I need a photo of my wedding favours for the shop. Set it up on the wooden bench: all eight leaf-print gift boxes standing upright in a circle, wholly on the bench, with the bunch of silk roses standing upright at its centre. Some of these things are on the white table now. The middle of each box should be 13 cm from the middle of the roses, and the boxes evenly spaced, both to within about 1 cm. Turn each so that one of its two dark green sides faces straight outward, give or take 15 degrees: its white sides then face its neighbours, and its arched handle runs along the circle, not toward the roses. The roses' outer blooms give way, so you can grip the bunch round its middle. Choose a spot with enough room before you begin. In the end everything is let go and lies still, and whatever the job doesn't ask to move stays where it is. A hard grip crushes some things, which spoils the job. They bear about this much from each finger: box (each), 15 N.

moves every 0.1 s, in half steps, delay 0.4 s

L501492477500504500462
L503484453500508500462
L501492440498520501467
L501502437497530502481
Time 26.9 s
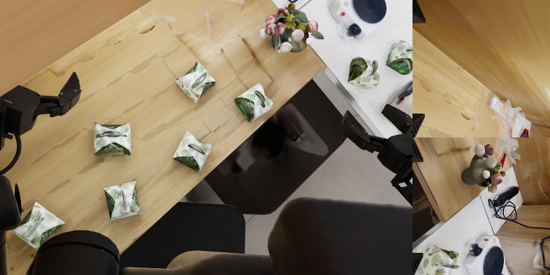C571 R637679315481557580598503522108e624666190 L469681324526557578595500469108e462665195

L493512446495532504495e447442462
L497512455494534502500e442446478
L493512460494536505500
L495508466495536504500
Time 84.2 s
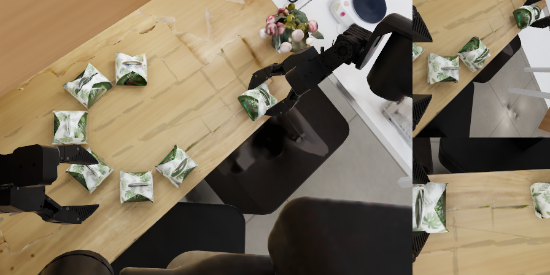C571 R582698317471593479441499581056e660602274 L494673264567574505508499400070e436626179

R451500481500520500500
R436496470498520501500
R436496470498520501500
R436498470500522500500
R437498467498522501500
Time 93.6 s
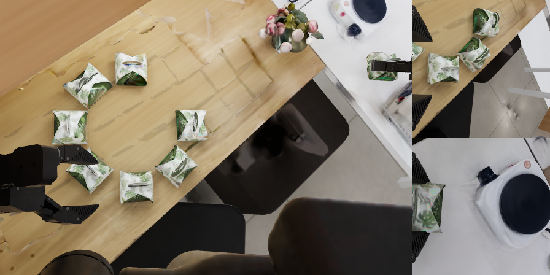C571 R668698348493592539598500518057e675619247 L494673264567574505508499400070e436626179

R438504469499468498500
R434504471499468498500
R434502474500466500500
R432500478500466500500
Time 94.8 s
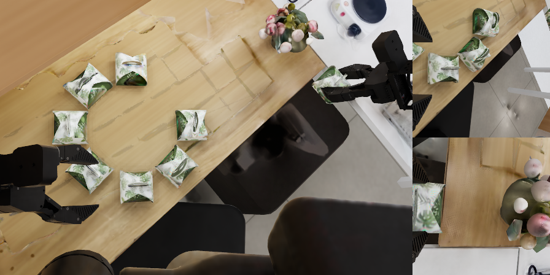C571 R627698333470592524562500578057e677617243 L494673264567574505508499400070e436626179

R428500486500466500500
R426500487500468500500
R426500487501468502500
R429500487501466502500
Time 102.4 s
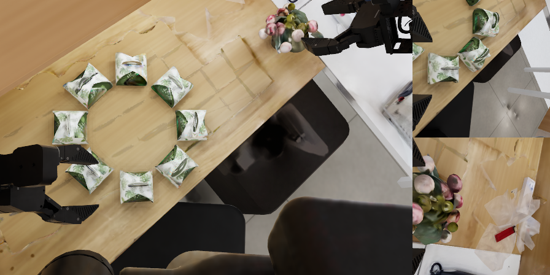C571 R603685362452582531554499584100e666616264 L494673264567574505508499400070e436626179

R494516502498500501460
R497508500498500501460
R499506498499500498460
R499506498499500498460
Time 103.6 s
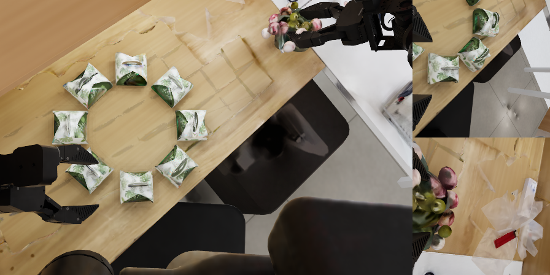C571 R600678362452583530554501584066e664614267 L494673264567574505508499400070e436626179

R500496503
R498496501
R498496501
R498496501
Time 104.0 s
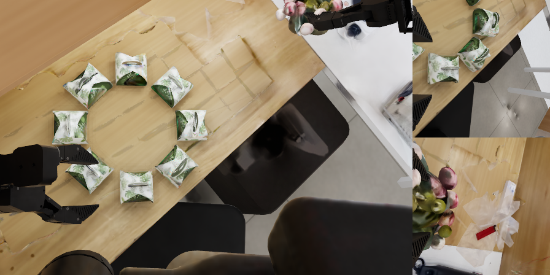C571 R600665363452582531554500584065e665609268 L494673264567574505508499400070e436626179

R500496503
R500496503
R498496501
R498496501
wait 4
R474500494500494500490e491500509
R401502476498482501490e472504530
R312504441497464502490e446508554
R244504396498448504490e421510572
R223502353500440503490e404508575
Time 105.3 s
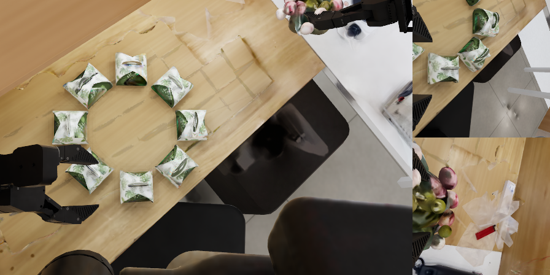C571 R598665363451582531553500585065e662610270 L494673264567574505508499400070e436626179

R235500312500434500490e390504573
R272500292500436497490e384500562
R324502299502442496490e394496548
R381504332502454496490e415496532
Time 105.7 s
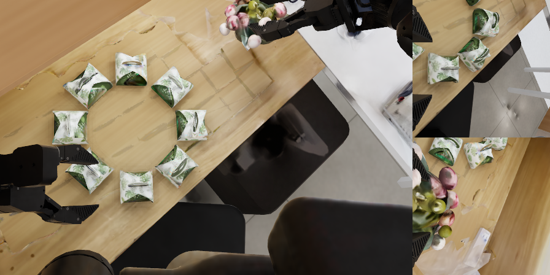C571 R551665345442581513523501597065e649611281 L494673264567574505508499400070e436626179

R438504394502472496490e447498516
R479504458502490499490e479500505
R498504494
R503504500
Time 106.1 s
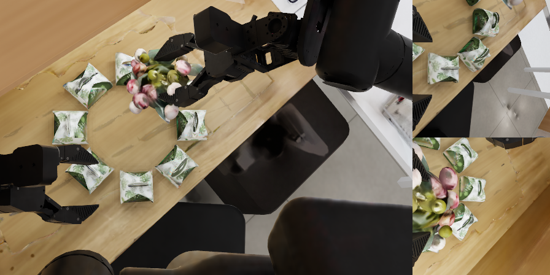C571 R513664305443581490482500598065e630611291 L494673264567574505508499400070e436626179

hold
hold
hold
hold
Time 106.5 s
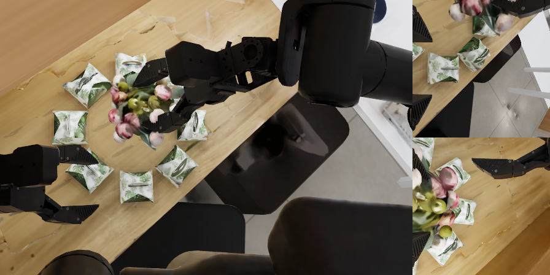C571 R510665300444582488478500598065e626611293 L494673264567574505508499400070e436626179

hold
R499526498
R497550500
R500566497
R502566499
R503564498
R503562498
R502552499
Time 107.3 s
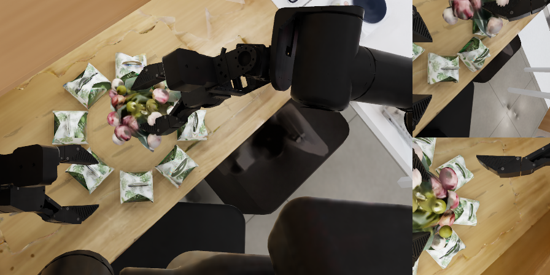C571 R510673300444582488478499598065e626614292 L494673264567574505508499400070e436626179

R503542500
R501530502
R502524499
R500518500
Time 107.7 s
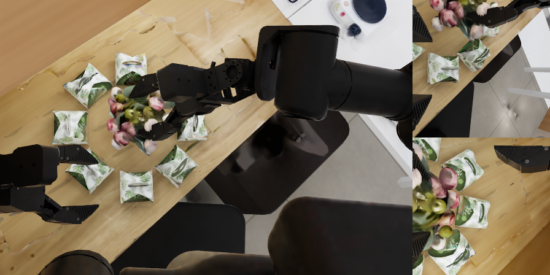C571 R510685300444582488478499598065e627620290 L494673264567574505508499400070e436626179

R500516500
R501510502500500500536
R500504500500500500536
R501500502499500498532
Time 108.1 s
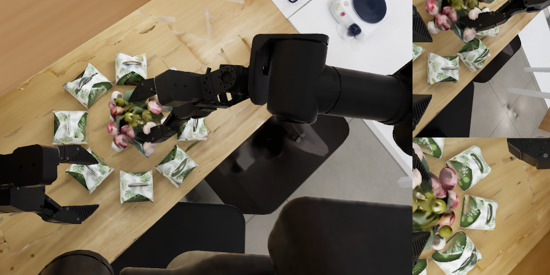C571 R510689299444582488478500598065e627622290 L494673264567574505508499400070e436626179

R503496500499500498515
R516468505
R530444508
R542422517
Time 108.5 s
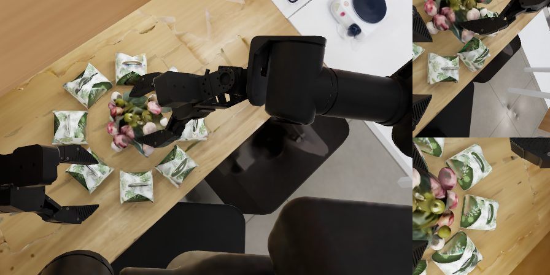C571 R510690299443581487478500598096e627622290 L494673264567574505508499400070e436626179

R546412516
R550410521
R554412520
R562418521
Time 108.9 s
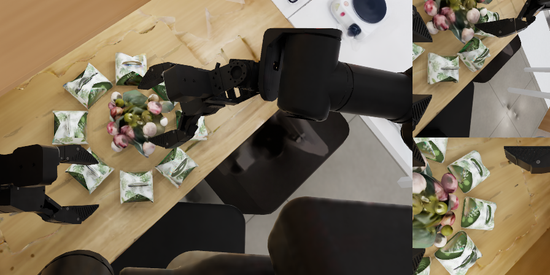C571 R516678300444582486478501597100e632616289 L494673264567574505508499400070e436626179

R566420523
R542454517
R514484509
hold
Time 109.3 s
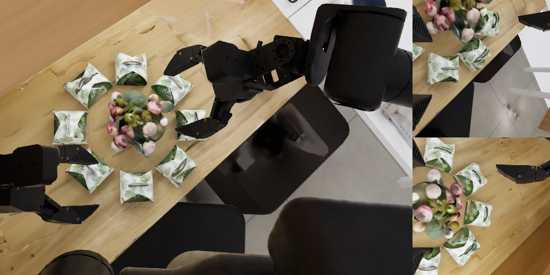C571 R526663302444581486477501597100e639608288 L494673264567574505508499400070e436626179

hold
hold
hold
hold
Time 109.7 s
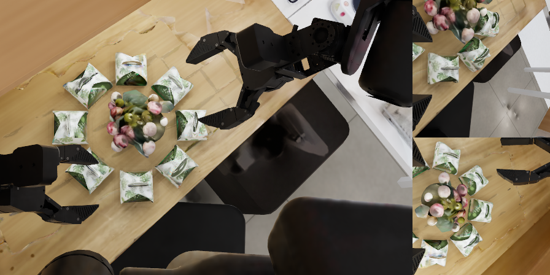C571 R530656304443581487478500597100e644603286 L494673264567574505508499400070e436626179

hold
hold
hold
hold
hold
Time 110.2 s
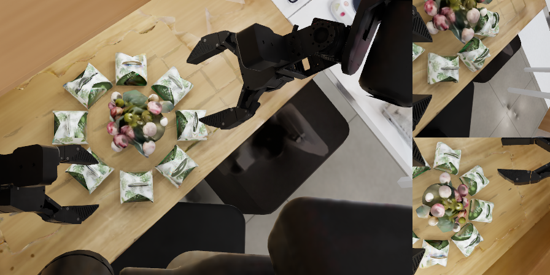C571 R531657304444582487478500598100e644603286 L494673264567574505508499400070e436626179

hold
hold
hold
hold
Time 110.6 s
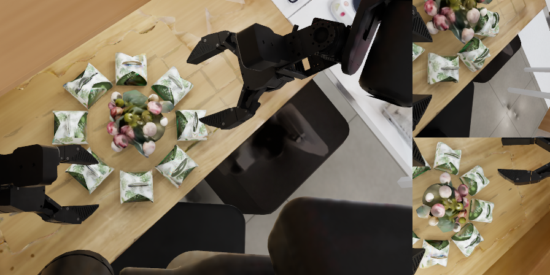C571 R531657304444582487478500598100e644603286 L494673264567574505508499400070e436626179

hold
hold
hold
hold
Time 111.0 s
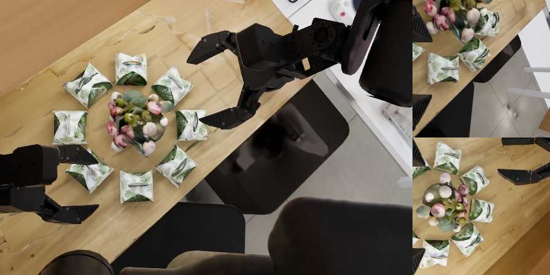C571 R531657304444582487478500598100e644603286 L494673264567574505508499400070e436626179

done
